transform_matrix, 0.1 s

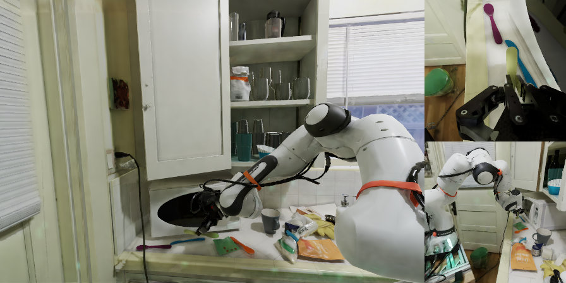R 672 68 82, 46 43 -78, 73 -68 6, 14. Camera -74 448 563, 85 -52 -9, -53 -85 -2
matrix: 0.501 0.734 0.457 0.672 0.599 -0.676 0.429 0.068 0.624 0.059 -0.779 0.082; gripper: 0.014

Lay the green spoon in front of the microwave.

matrix: 0.514 0.762 0.393 0.681 0.622 -0.647 0.441 0.090 0.590 0.018 -0.807 0.059; gripper: 0.000
